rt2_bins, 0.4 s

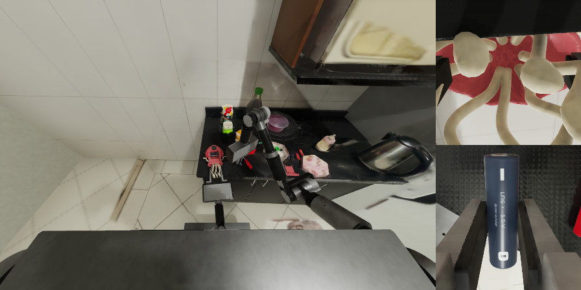R 496 -119 87, 2 -1 -100, 54 -84 2, 12. L 471 9 24, 99 9 7, -9 100 0, 52. Base. Head 0 52. Camera 146 1 665, 63 -1 -78, 0 -100 0

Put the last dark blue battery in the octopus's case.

0 139 168 143 117 111 217 255 128 128 128 128 128 128 220 128 128 128 128 128
